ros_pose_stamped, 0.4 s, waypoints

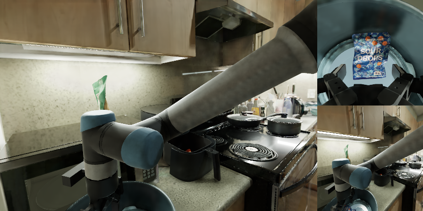R 554 385 88, 5 2 -100, 59 -81 1, 85. Camera 171 466 450, 81 -57 -14, -58 -81 -5
pose: {position: {x: 0.5537, y: 0.3848, z: 0.0877}, orientation: {x: -0.950, y: -0.310, z: -0.028, w: 0.002}}
gripper: {position: 0.0848}

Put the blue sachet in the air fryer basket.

pose: {position: {x: 0.5563, y: 0.3841, z: 0.0571}, orientation: {x: -0.951, y: -0.309, z: -0.028, w: 0.003}}
gripper: {position: 0.0849}
